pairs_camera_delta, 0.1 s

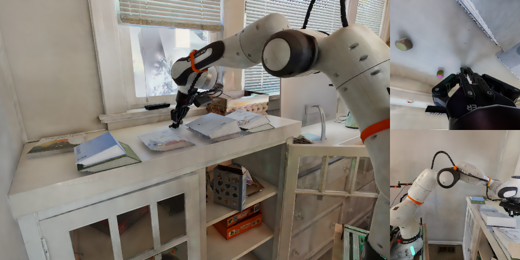R -89 -24 1044, -31 86 42, -44 26 -86, 20. Camera 277, -3 -96 -27

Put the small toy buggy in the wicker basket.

position x=+12 y=-48 z=-22 rotation rx=+0.1 ry=+1.3 rz=+0.4 grip=-20
